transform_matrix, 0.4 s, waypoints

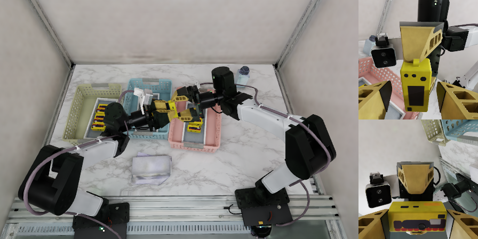R 287 2 248, -8 98 -16, -43 -18 -88, 60. L 283 18 248, 20 -98 7, -88 -15 46, 50. Camera -118 41 856, 50 -7 -86, -11 -99 1
right matrix: 0.898 -0.434 -0.076 0.287 -0.004 -0.179 0.984 0.002 -0.441 -0.883 -0.162 0.248; gripper: 0.060
left matrix: 0.437 -0.876 0.203 0.283 0.159 -0.147 -0.976 0.018 0.886 0.459 0.075 0.248; gripper: 0.050

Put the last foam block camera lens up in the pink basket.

right matrix: 0.901 -0.426 -0.076 0.287 -0.005 -0.186 0.982 -0.023 -0.433 -0.885 -0.170 0.252; gripper: 0.051
left matrix: 0.437 -0.876 0.206 0.279 0.153 -0.153 -0.976 0.044 0.886 0.458 0.067 0.244; gripper: 0.053
